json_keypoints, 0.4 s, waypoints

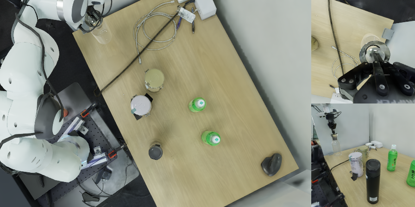R 443 411 274, -2 -1 -100, -14 99 -1, 5. Camera 399 -127 1361, 4 6 -100, 81 -58 0
{"arm": {"points": [445.6, 412.7, 394.1, 444.9, 398.7, 274.3, 441.3, 423.5, 274.0]}}

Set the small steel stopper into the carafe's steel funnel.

{"arm": {"points": [443.4, 409.7, 376.8, 444.4, 399.5, 256.8, 441.7, 419.7, 256.8]}}
